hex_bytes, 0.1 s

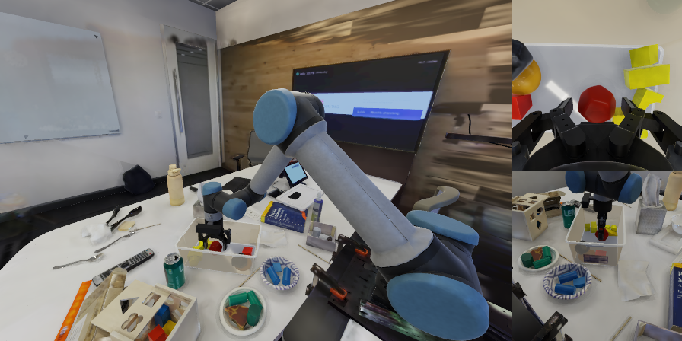R -161 609 666, 0 100 -1, -99 0 11, 76. Camera 645, 1 34 94, 100 -3 0

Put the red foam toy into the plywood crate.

800800800800800800266
